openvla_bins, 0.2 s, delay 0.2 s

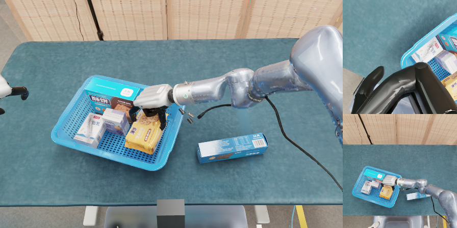R -68 35 720, -20 91 37, -93 -29 21, 68, tips -23 85 127, -34 141 136, -34 78 86, -46 79 69, -62 78 62. L -388 -23 580, 15 47 87, 80 -58 18, 49, tips 22 91 120, 39 132 134, 37 79 83, 48 81 66, 63 82 57. Camera 694, -1 -57 -82

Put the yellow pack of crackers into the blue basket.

128 131 133 128 128 128 133 128 128 128 128 128 128 128 128 128 128 128 128 128 128 128 128 128 128 128 128 128 143 128 128 128 128 128 128 128 128 128 128 128 128 128 128 128
